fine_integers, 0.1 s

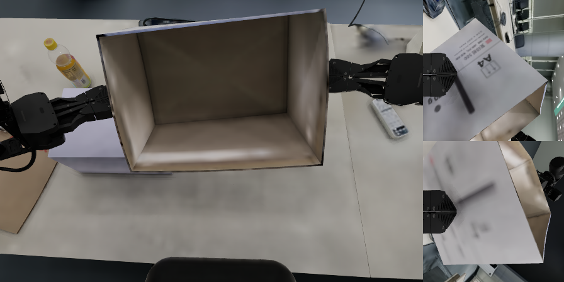R 447 -183 384, 30 89 -34, 87 -11 47, 0. L 406 177 379, 49 -82 -29, -85 -53 6, 0. Camera 149 -10 848, 33 4 -94, 2 -100 -3
44728,-18259,38370,-14392,-17754,-14997,0,40563,17746,37924,18736,-9881,13504,0

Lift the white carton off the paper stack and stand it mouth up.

44044,-17280,38869,-13969,-17796,-15078,0,39849,16753,38130,18489,-10166,13295,0
